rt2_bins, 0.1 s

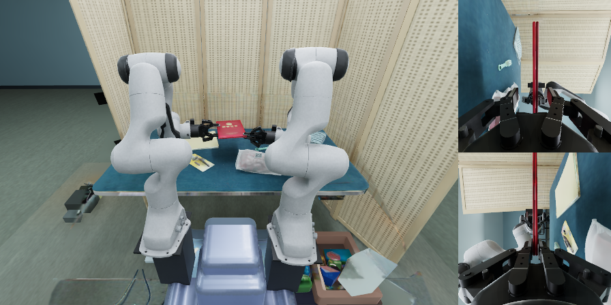R 480 -73 168, 18 98 -1, 0 -1 -100, 9. L 547 97 163, 20 -98 -3, 1 -3 100, 50. Camera -593 -40 728, 85 5 -53, 6 -100 0

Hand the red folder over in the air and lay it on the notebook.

0 128 128 128 128 128 128 255 128 127 128 129 128 128 105
